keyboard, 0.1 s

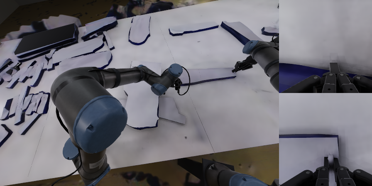R 723 714 555, -30 96 3, 95 30 -10, 10. L 104 723 414, -15 97 17, -13 15 -98, 0. Camera 747, -9 87 48, 99 10 0

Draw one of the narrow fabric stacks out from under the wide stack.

R> r1 z28 L> x1
